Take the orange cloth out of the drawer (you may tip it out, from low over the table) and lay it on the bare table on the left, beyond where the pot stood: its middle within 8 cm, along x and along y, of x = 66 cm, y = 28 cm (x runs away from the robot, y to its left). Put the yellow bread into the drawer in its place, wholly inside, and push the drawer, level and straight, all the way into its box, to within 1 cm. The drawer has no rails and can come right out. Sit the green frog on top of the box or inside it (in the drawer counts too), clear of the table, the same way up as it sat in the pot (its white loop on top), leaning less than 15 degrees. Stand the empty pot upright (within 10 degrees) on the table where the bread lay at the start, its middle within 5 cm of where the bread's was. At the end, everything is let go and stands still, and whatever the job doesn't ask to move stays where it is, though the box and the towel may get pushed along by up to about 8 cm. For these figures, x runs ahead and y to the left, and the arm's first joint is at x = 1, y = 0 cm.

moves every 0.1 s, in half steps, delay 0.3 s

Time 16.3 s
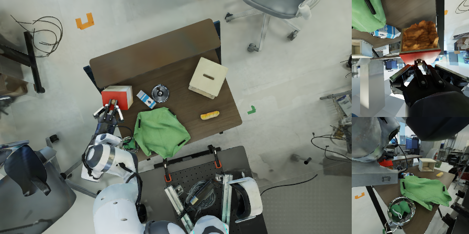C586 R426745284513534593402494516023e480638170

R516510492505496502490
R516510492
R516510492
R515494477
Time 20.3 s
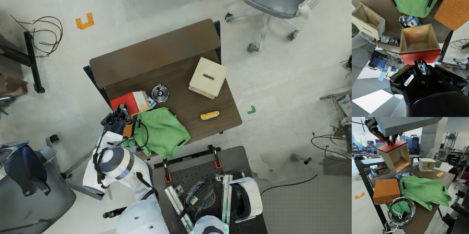C586 R444725276512559580410541483023e504616163

R559500475477472462490
R558502478477472462490
R556504479475472463490
R556506479475472463490
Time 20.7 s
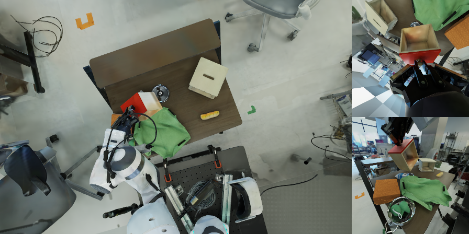C586 R451726274514563576424556468023e508613162

R555508480477470462490
R555508481477470462490
R554512482477472462490
R554512482478472464490
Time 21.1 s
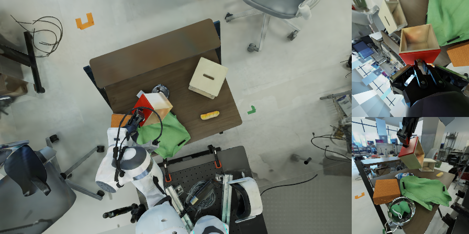C586 R461728272519568571447568449023e512611160

R553514485478472464490
R555514484477472462490
R555516486479474462490
R554516487479474462490
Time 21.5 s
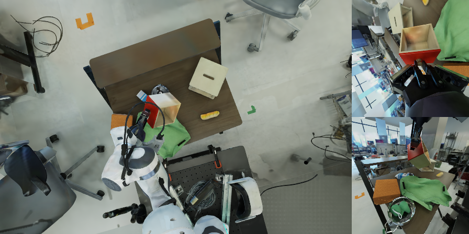C586 R468730270522570567469571437023e513611160

R555518488480474461490
R555518488480476461490
R555522490480476461490
R555524490479476459490
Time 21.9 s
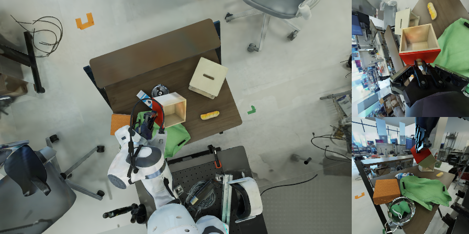C586 R476735268528572563498566425023e514611161

R555528493481476458490
R554532496481474458490
R551536499481474458490
R550536502481474458490
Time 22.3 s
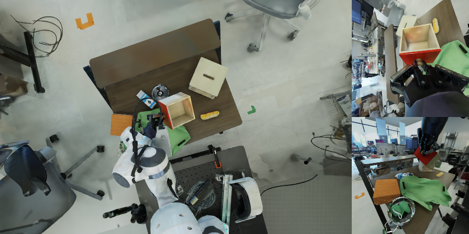C586 R483738266534572561521558421023e514611161

R551538504483474457490
R552538505484472459490
R553546507484472459490
R554554509484472459490
